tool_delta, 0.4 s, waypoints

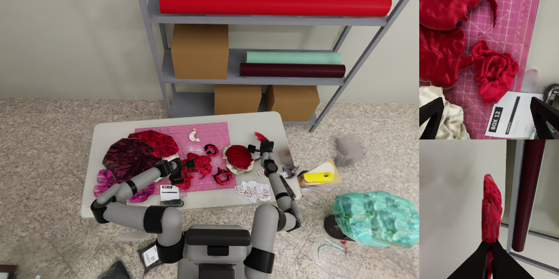R 335 1276 704, 5 43 90, 1 -90 43, 3. L -154 1238 470, 24 97 6, 22 0 -97, 89. Camera 1344, 0 87 49, 100 0 0

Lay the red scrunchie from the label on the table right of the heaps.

R495489519498499502497 L489507517500500499501
